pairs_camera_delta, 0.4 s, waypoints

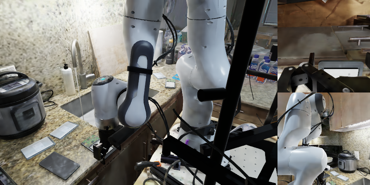R -113 261 750, 0 89 47, -60 38 -71, 89. Camera 577, 0 -88 -47

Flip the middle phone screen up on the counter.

position x=+1 y=-1 z=-1 rotation rx=+0.2 ry=-0.3 rz=+0.1 grip=-28
